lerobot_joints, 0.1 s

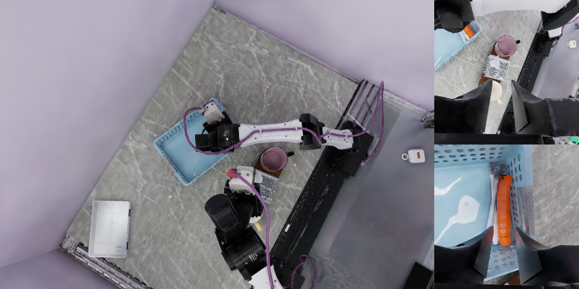R joints 34 140 132 -78 36 58, 434 -106 86, 38 -45 -81, -48 -84 25, 38. L joints -27 99 125 -82 40 17, 260 59 355, 10 -78 -62, -87 -38 33, 34. Camera 337 130 1233, 8 -15 -99, -86 -50 1
{"right_j1.pos": 33.9, "right_j2.pos": 140.0, "right_j3.pos": 131.9, "right_j4.pos": -77.9, "right_j5.pos": 36.0, "right_j6.pos": 58.0, "right_grip.pos": 43, "left_j1.pos": -26.9, "left_j2.pos": 98.8, "left_j3.pos": 125.1, "left_j4.pos": -81.8, "left_j5.pos": 40.2, "left_j6.pos": 17.4, "left_grip.pos": 39}

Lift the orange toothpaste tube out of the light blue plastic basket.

{"right_j1.pos": 31.6, "right_j2.pos": 142.6, "right_j3.pos": 132.6, "right_j4.pos": -77.5, "right_j5.pos": 29.9, "right_j6.pos": 55.9, "right_grip.pos": 43, "left_j1.pos": -26.9, "left_j2.pos": 98.8, "left_j3.pos": 125.0, "left_j4.pos": -81.8, "left_j5.pos": 40.2, "left_j6.pos": 17.4, "left_grip.pos": 39}
